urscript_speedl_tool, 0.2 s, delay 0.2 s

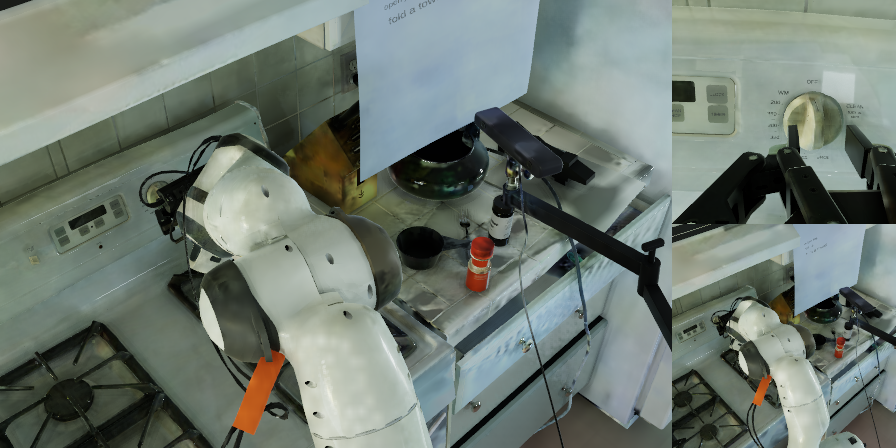R -320 900 1094, -63 28 72, 74 -5 67, 40. Camera 1095, -1 66 75, 100 1 0

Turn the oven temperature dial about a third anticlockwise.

speedl(in_tool([-0.001, 0.002, 0.028, -0.01, -0.03, -0.04]), a=5)
rq_move(141)
